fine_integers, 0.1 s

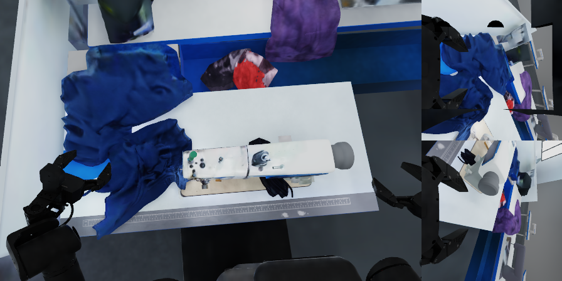R 268 -462 156, 76 28 -59, 37 -93 4, 108. L 391 486 151, 71 -22 -67, -41 -90 -14, 108. Camera 240 121 948, 21 -3 -98, -8 -100 1
26780,-46168,15639,-26318,-5243,-13496,10780,39063,48626,15114,27403,-6913,12652,10780

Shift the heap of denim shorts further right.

26780,-46168,15639,-26318,-5243,-13496,10780,40722,50221,15679,28277,-8318,11856,10780
